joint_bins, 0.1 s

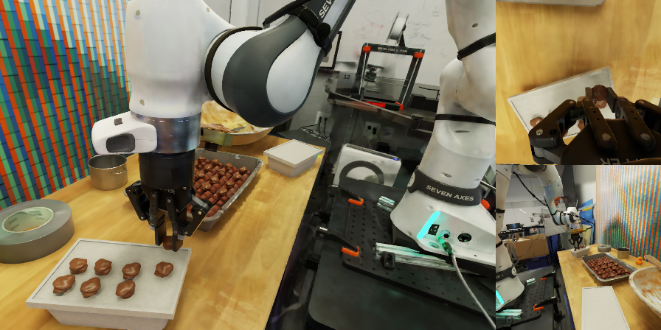R joints 12 27 31 -121 -22 143 -39, 426 393 102, 0 0 -100, -99 -11 0, 24. Camera 194 665 417, 34 -83 -44, -90 -42 11

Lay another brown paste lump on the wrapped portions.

128 128 128 128 128 128 128 72
